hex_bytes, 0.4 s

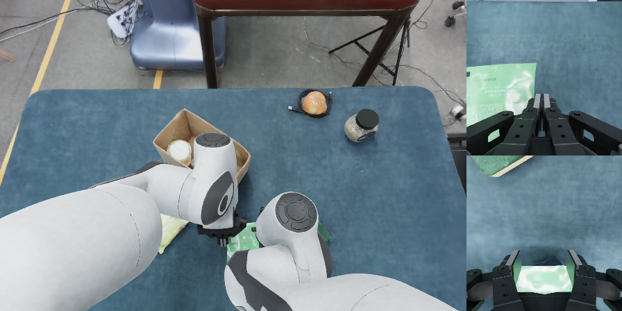R 77 806 101, -8 100 -1, 7 0 -100, 46. L -30 803 100, 3 88 -47, -100 2 -3, 1. Camera 866, 0 92 39, 100 0 0

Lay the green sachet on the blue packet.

8848027F47FF80180173780988D8028007FC800FFD
